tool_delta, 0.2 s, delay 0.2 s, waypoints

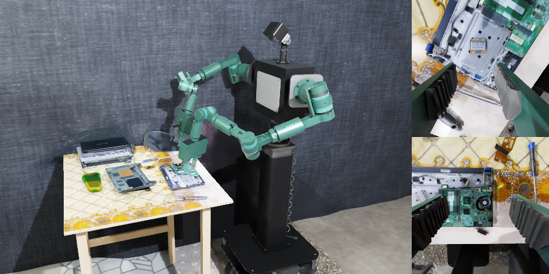R -147 704 1853, -31 95 -8, -34 -3 94, 66. L -80 774 1667, -17 97 15, 67 0 74, 42. Camera 867, 0 34 94, 100 0 0

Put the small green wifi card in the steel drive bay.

R498499502500500500499 L472495440499501499499
